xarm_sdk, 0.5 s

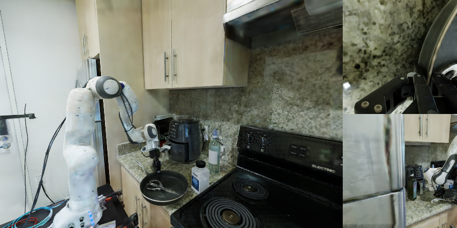R 405 -25 21, -14 -51 -85, -23 -82 53, 9. Camera -48 -737 549, 62 77 -15, 78 -62 -1
arm.set_servo_cartesian([405.4, -24.9, 20.9, 148.2, -0.2, -15.4])
arm.set_gripper_position(83)

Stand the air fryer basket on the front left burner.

arm.set_servo_cartesian([403.0, -25.1, 18.5, 148.1, 0.3, -15.3])
arm.set_gripper_position(238)
